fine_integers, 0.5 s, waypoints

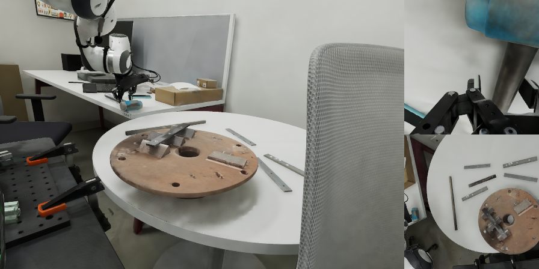R 521 673 26, 18 35 -92, -95 -18 -26, 47. Camera 150 -499 298, 57 75 -34, 81 -58 9
52143,67274,2640,-21462,16984,1063,4679

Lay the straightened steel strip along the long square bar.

51437,64295,13351,-21233,17613,1114,4633
